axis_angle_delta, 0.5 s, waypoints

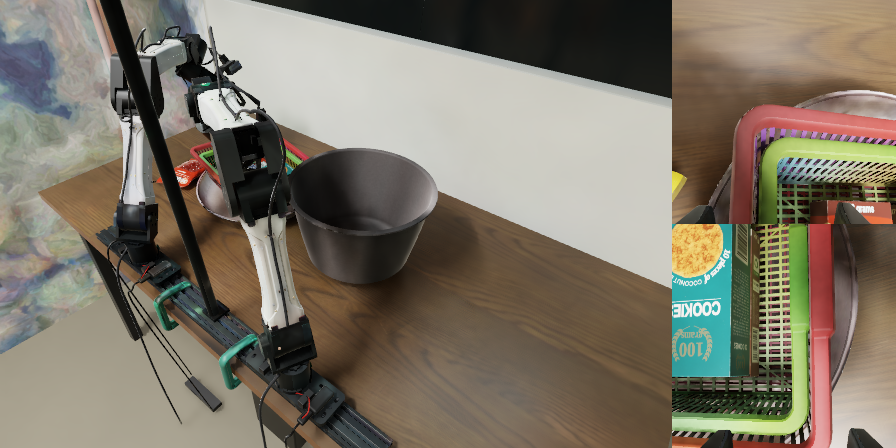R 259 120 234, 57 13 -81, -22 -93 -30, 37. L 479 424 225, 63 -38 -67, -20 -92 33, 37. Camera -283 -571 759, 60 48 -64, 63 -77 1

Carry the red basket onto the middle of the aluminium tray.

right position: 0.1 0.1 -0.1; rotation: 0.20 0.92 0.35 0.3; gripper: 3.8
left position: 0.1 0.0 0.1; rotation: 0.29 -0.88 -0.37 0.4; gripper: 3.8
